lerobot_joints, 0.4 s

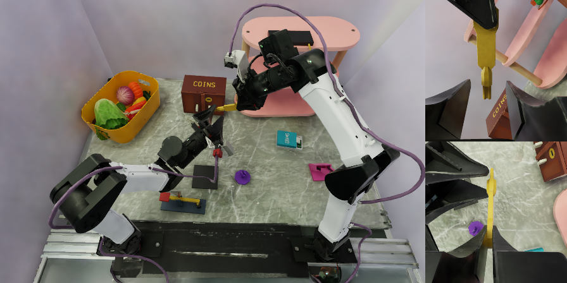R joints 31 108 128 -71 -24 -28, 338 -27 312, 26 66 -70, 93 -36 1, 6. L joints -41 87 31 72 7 60, 340 36 265, 66 -70 28, -18 -51 -84, 46. Camera -144 44 846, 55 1 -83, 2 -100 1
{"right_j1.pos": 31.3, "right_j2.pos": 108.0, "right_j3.pos": 127.7, "right_j4.pos": -70.8, "right_j5.pos": -24.3, "right_j6.pos": -28.4, "right_grip.pos": 7, "left_j1.pos": -41.0, "left_j2.pos": 87.2, "left_j3.pos": 31.1, "left_j4.pos": 72.0, "left_j5.pos": 6.5, "left_j6.pos": 59.5, "left_grip.pos": 54}

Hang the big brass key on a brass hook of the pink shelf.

{"right_j1.pos": 31.3, "right_j2.pos": 108.0, "right_j3.pos": 127.7, "right_j4.pos": -70.8, "right_j5.pos": -24.3, "right_j6.pos": -28.4, "right_grip.pos": 0, "left_j1.pos": -41.1, "left_j2.pos": 89.3, "left_j3.pos": 34.4, "left_j4.pos": 70.9, "left_j5.pos": 6.1, "left_j6.pos": 59.6, "left_grip.pos": 40}
